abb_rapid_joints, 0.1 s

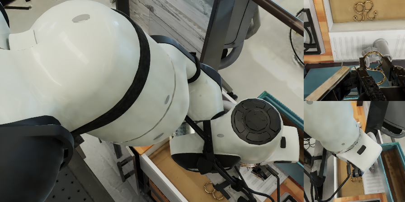R joints -14 42 -1 -112 23 168 -38, 640 -178 281, 27 1 -96, -3 100 0, 34. Camera 306 -251 1033, 30 38 -87, 79 -61 0
MoveAbsJ [-13.8,42.0,-0.8,-112.0,23.3,168.1,-38.1], vmax, fine, tool0;
g_MoveTo 34.2;

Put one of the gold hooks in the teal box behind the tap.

MoveAbsJ [-16.9,40.2,2.6,-111.0,23.5,169.2,-41.1], vmax, fine, tool0;
g_MoveTo 0.0;
